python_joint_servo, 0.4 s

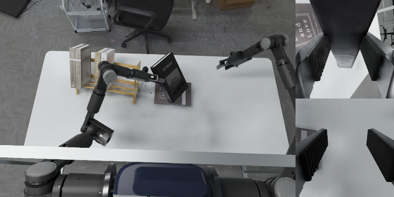R joints -11 54 23 -55 83 85 12, 655 -391 220, 16 21 -96, 9 -98 -20, 48. L joints -121 -103 116 -100 -42 93 -36, 532 -17 270, 11 -79 -61, -26 -61 75, 34. Camera 62 51 1269, 34 0 -94, 3 -100 1
right.servo_j([-0.195, 0.940, 0.395, -0.954, 1.446, 1.481, 0.202])
right.gripper.move(0.048)
left.servo_j([-2.114, -1.798, 2.027, -1.744, -0.736, 1.618, -0.631])
left.gripper.move(0.034)

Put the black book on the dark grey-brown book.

right.gripper.move(0.050)
left.servo_j([-1.820, -1.818, 2.111, -1.746, -0.605, 1.213, -0.723])
left.gripper.move(0.030)
